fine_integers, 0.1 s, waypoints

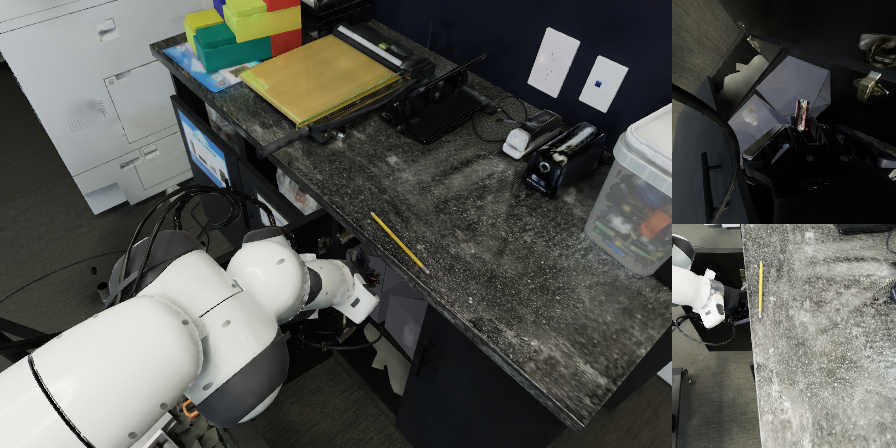R 722 237 -171, 64 19 -74, 45 69 57, 30. Camera 275 -223 763, 39 52 -76, 80 -60 0
72185,23716,-17109,8869,23352,5830,2964

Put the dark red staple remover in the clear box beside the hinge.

75107,26246,-17239,8970,23011,5917,31
